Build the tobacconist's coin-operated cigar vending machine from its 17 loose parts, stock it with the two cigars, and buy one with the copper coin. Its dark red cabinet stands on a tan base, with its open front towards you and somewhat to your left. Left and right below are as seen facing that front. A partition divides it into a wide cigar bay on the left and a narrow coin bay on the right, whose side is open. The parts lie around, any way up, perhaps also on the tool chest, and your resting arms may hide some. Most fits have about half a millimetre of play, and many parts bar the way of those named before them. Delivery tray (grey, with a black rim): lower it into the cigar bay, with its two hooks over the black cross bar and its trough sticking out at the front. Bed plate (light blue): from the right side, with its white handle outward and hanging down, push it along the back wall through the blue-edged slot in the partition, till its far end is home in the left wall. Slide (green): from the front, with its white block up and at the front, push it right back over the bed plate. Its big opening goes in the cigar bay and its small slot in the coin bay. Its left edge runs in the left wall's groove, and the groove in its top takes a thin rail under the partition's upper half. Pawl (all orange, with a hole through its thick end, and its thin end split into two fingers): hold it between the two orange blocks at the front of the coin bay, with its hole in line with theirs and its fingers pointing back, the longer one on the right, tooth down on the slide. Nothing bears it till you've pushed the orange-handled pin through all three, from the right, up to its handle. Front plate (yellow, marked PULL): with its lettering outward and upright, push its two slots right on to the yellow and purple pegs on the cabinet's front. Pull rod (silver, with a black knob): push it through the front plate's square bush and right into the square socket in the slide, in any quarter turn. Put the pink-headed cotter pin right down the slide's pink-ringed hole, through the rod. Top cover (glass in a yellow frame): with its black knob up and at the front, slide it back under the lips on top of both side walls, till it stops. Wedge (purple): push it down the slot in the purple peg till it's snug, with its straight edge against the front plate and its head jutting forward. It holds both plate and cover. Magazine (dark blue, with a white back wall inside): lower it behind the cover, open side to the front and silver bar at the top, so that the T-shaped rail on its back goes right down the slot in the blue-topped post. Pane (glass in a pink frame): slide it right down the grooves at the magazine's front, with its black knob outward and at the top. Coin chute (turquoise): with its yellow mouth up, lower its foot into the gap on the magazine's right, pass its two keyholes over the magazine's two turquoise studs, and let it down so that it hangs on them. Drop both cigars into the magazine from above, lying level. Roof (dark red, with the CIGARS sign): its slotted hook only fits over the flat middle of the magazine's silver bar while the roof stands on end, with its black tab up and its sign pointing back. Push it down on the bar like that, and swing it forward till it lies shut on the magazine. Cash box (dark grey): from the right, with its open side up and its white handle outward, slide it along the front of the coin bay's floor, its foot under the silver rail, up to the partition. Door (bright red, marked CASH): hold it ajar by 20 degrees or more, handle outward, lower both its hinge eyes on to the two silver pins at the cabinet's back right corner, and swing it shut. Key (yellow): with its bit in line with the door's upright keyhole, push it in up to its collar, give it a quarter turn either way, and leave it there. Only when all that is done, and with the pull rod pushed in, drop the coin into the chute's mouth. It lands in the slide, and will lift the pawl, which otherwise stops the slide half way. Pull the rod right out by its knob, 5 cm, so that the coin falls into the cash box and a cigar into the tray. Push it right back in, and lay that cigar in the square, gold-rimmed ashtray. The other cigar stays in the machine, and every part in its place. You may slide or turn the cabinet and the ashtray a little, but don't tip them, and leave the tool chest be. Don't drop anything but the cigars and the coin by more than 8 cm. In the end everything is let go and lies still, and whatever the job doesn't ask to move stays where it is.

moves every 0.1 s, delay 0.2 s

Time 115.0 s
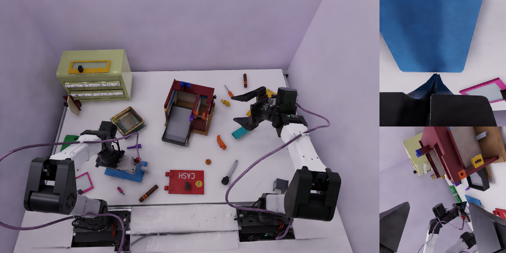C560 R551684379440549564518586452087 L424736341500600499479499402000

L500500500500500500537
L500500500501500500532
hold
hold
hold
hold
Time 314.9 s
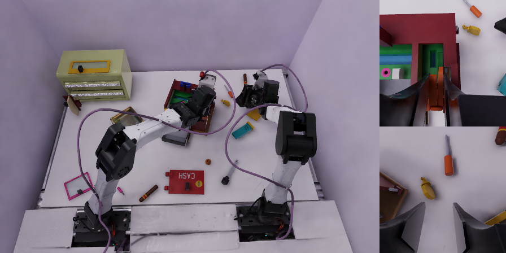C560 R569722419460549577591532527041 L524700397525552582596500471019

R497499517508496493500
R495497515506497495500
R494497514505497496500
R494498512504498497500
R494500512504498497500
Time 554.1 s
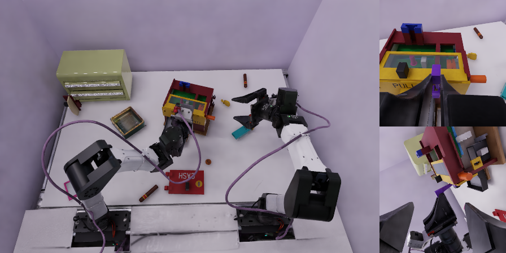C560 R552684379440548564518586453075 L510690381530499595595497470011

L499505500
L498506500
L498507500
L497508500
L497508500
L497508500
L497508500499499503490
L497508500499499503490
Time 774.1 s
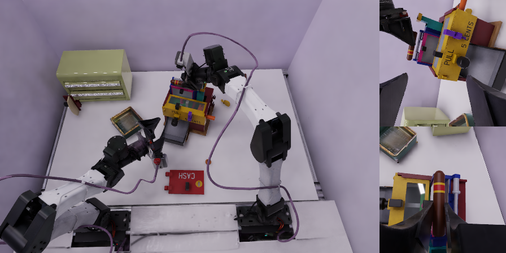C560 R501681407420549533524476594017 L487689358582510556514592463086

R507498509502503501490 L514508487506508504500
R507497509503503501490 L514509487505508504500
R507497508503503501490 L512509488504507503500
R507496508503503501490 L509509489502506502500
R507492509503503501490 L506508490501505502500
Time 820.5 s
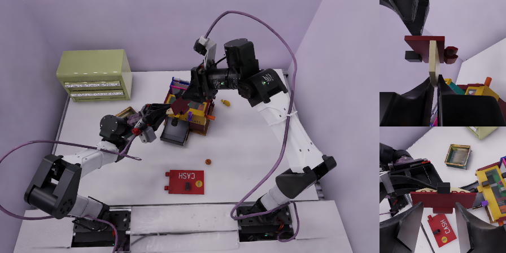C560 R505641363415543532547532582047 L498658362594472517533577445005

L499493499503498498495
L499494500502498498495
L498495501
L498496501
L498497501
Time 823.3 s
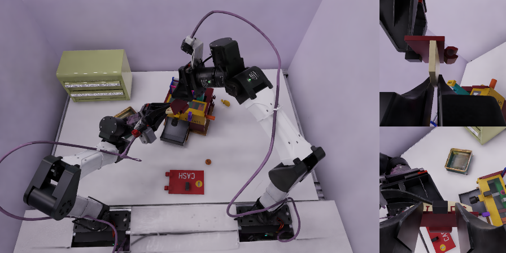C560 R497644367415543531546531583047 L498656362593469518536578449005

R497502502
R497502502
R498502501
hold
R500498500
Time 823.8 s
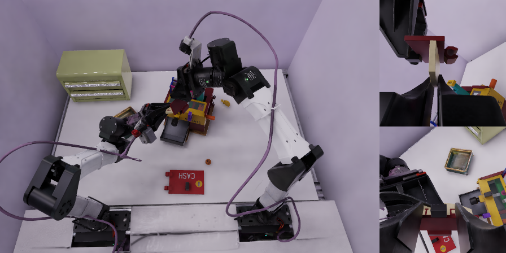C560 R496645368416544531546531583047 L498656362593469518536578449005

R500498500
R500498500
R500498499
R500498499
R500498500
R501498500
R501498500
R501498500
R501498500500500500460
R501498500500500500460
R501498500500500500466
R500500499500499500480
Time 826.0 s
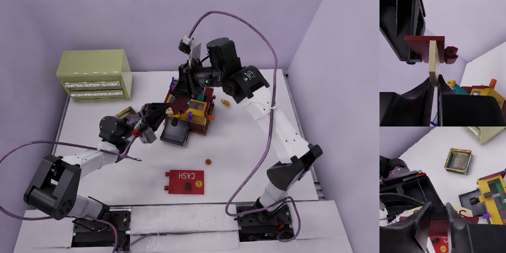C560 R496645368415544531546531583022 L498656362594469518535578448011

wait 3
L491503499
L483506498
L478508496
L480509496
L483509493
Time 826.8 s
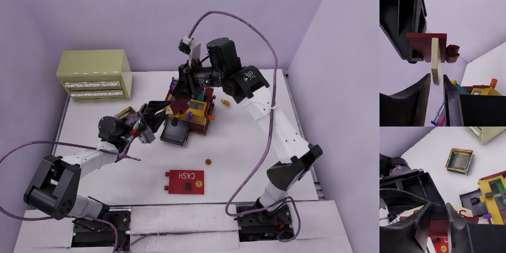C560 R496645367415543530546531583022 L495656363593469518536578449018

L486506491
L486507492
L486507493
L487506493
L487506493
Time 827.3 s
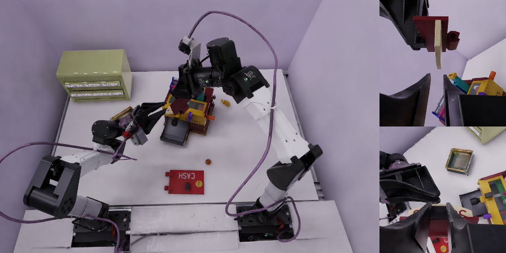C560 R496645367415543530546531583022 L491658362593469518536578449018

L488507494
L490507494
L492506495
L495506496
L496506497
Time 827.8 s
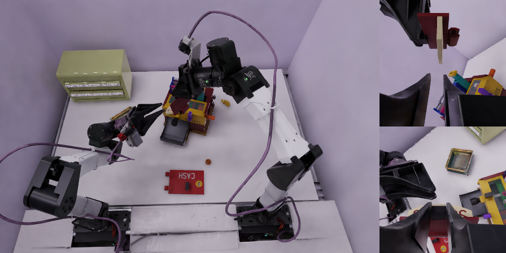C560 R496645367415543530546531583022 L487658361593468517536579450018

L496506498
L496507498
L496506498
L498503499
hold
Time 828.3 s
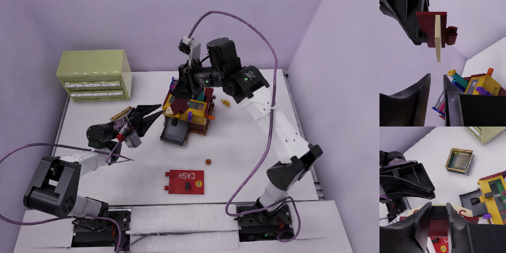C560 R496645367415543530546531583022 L486660360594469517535578448018

L500498499
L500498499
L500498499
L500498499
hold
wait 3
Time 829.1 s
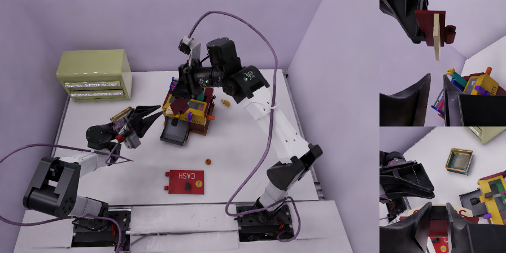C560 R496645367415543530546531583022 L486659360594469517535578448018

hold
L493505504493496501540
L486509508487492501540
L478512511481488501540
L472513514479485500530
R501499512504507500490 L469517517476482499526
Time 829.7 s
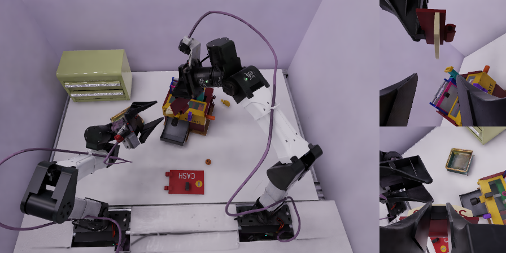C560 R496645367415543530546531583022 L484660359593471520536576446059

R501498523508513500490 L467520519474481499514
R501500532511519499490 L466523518472480498500
R501499536513522500490 L465524518472480498500
R501497535515523501490 L465528516470480498500
R502494536516524502490 L464530515470480498500
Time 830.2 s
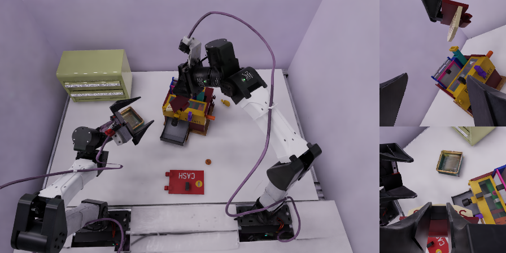C560 R496648374421545542556525579022 L472661362586477546549562439086

R504489536518526503490 L464531513469480497500
R505481536519527504490 L464528511471480497500
R507477537521527505490 L464524509472480497500
R509474537521528506490 L464520507473480497500
R512474538521529507490 L464518504474480498500
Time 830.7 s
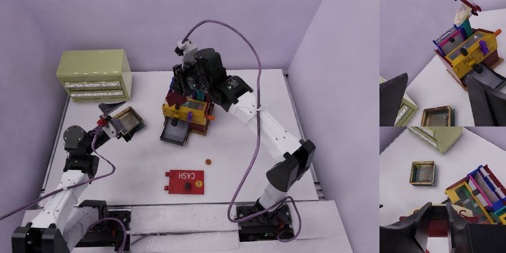C560 R495655384434542563573513568022 L460668364574492567563544436086

R513474537521529507490 L464518502474480498500
R512476535521528507490 L464519499474480498500
R511481534520527507490 L464519497475480498500
R510489531517526506490 L464519495475480498500
R510494529516525505490 L464518493476480498500
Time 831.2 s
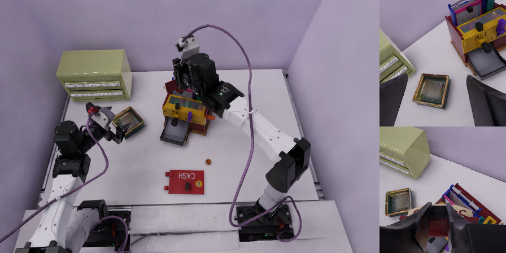C560 R498650397457524587590502544022 L446674365554514583580523444086

R510495525514524504490 L464516492476480498500
R510495522514523504490 L464515490476480499500
R511495519513521504490 L465515490476481499500
R511497517513521503490 L465515489477481499500
R511498515512520503490 L466516487477481498500
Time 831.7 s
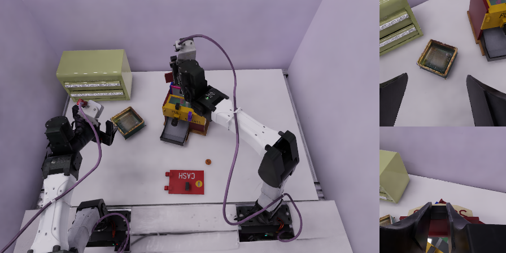C560 R499653406478511597598498522022 L432679362533537587592510462086

R510499514511519503490 L466516486476481498500
R510500512510518503490 L466515485476481499500
R511500510510517503490 L466512485477481499500
R510500509509516503490 L476509489484486500500
R509500507509516503490 L486506493490492500500
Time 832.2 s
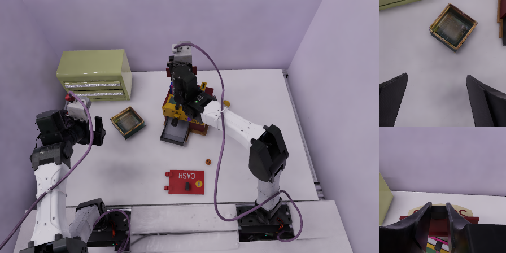C560 R501656412497501600600496503022 L419685357513561578599500483086

R508501506508514503490 L495502497496497500500
R507500505507513503490 L497497501
R506497503507512504490 L497495504
R506494502507511504490 L497494505
R505491502507511504490 L498494505
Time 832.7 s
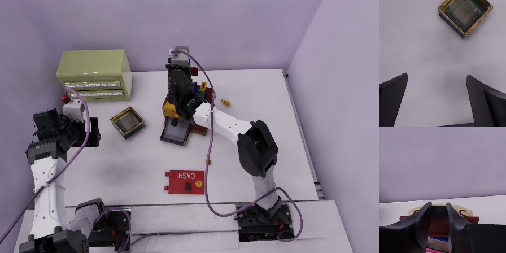C560 R503660416510495599599496490022 L416688354508568573599499490086

R505489501507510505490 L499496504
R504487501507509505490 L499498503
R504488500506508505490 L500499502
R502491500506507505490 L500499502
R500494500505506505490 L500498501
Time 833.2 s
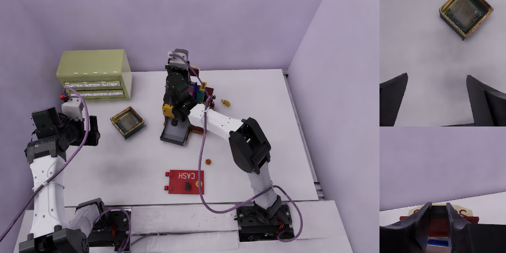C560 R504662418521490597598497479022 L416687355508568573599499490086

R499497500504504504490 L500498501
R499499499503502503490 L500498501
R499499498502501502490
R499500497
R499504497500501501490
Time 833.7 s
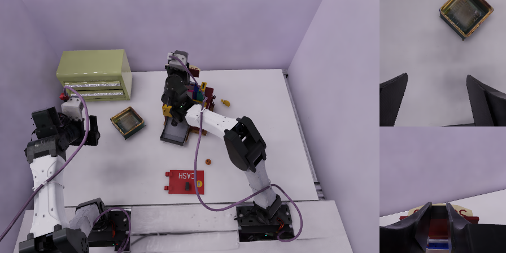C560 R505663419526487596597499474022 L416687355508568573599499490086

R499505497
R499506498
R498506498
R498506498
R498506498
R498506498
R498505498
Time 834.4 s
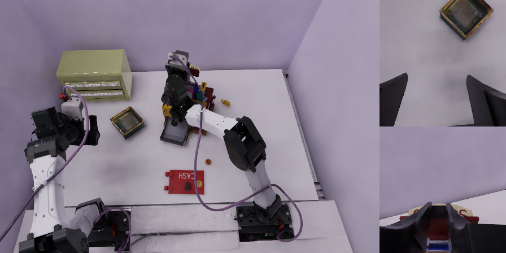C560 R505663419526487596596500473022 L416686355508567574599499490086

R498504498
R500502499
R500501499
hold
hold
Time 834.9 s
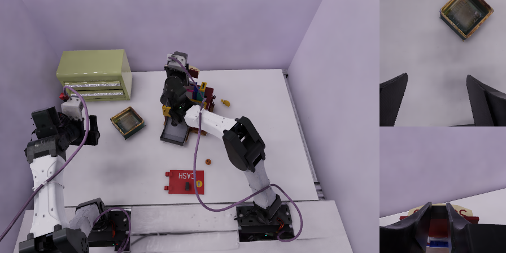C560 R504664418527488596596500473022 L416686355508567574599499490086

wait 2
R501500500
R501501499
R501502499
R501502499
R501501498
R500500498501500502490
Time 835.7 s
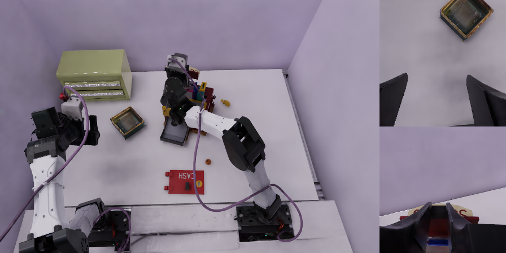C560 R505666418527488596596499473022 L416686355508567574599499490086

hold
R500497499
R500497499
R500497499
R500497499
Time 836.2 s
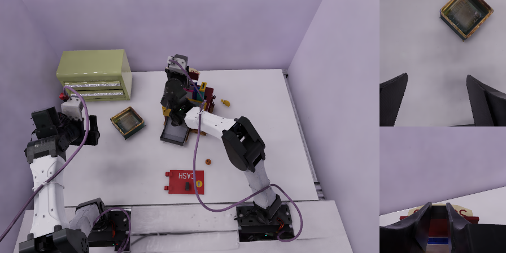C560 R505666417527488596596499473022 L416686355508567574599499490086

R500498499
R500498499
R500498500
R501498500
R501498500
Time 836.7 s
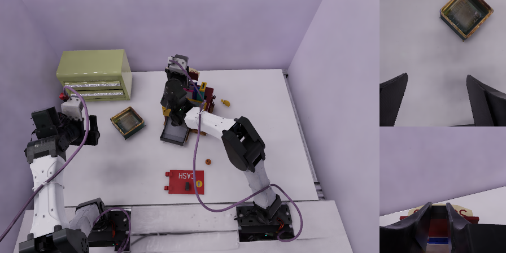C560 R505666417527488595596501473022 L416686355508567574599499490086

R501498500
R501498500
R501498500
R501499500
R501501500
R501502500
R500503499
R500503500
R500503500
R500504500
R500505500
R500506500
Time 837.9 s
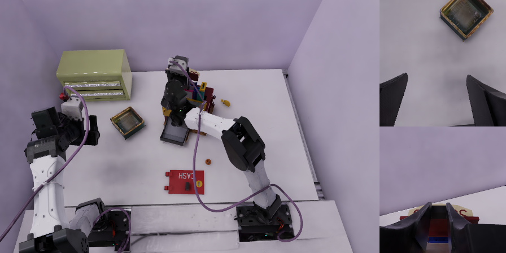C560 R505667417527488595596501473022 L416686355508567574599499490086

R500507500
R499508500
R499509500
R499509501
R499509501
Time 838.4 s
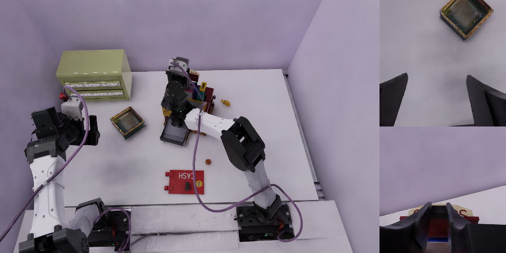C560 R505668417527487595596502473022 L416686355508567574599499490086

R499510501
R499511501
R499511501
R499511501499500497490
R498511501498500497490
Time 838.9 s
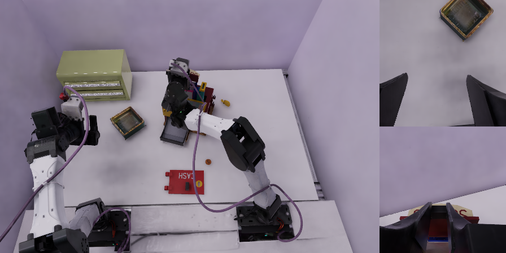C560 R505668417527487595596504473022 L416686355508567574599499490086

R498511501498500497490
R498511502498500497490
R498511502498500496490
R498510502498500497490
R498510502498500497490
R498508501498500497490
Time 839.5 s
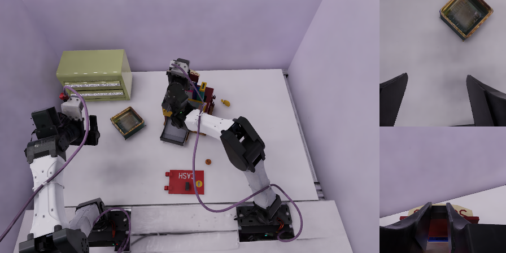C560 R505669417527486595596504473022 L416686355508567574599499490086

R499504500
hold
hold
R499501496499500499508
R498502492
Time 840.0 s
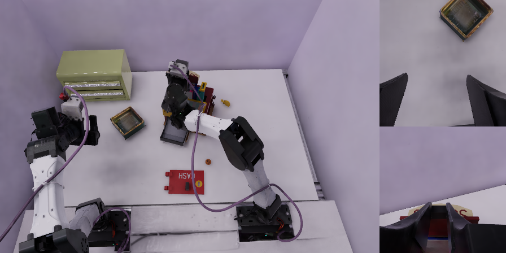C560 R505670417527487595596502473022 L416686355508567574599499490086

R497502489
R496503485
R496503483
R495504481
R495505481
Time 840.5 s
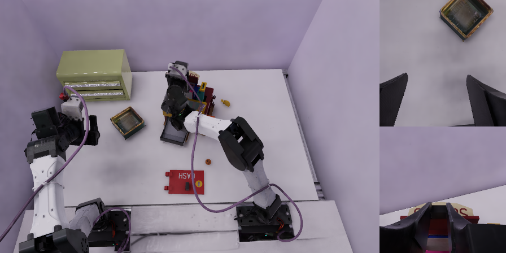C560 R504671416527486595596502473022 L416686355508567574599499490086

R496505482
R497505483
R497504484
R498504485
R498504485
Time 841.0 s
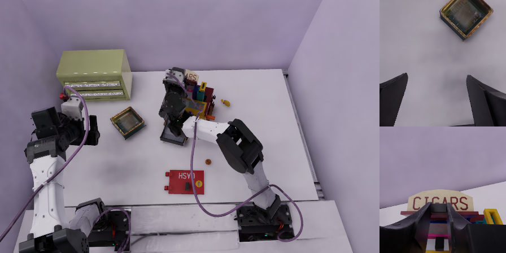C560 R502674410527486595596500473022 L416686355508567574599499490086

R498504486
R498504486
R499504488
R499504488
R499506489
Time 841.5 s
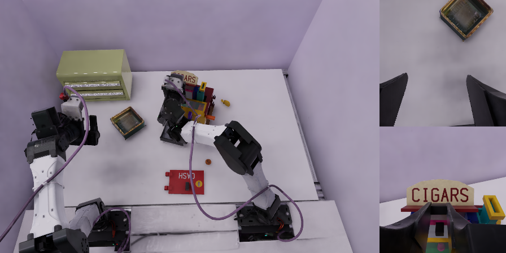C560 R501677406527487596596500473022 L416686355508567574599499490086

R499507489
R498508490
R498510491
R497508492
R497511492
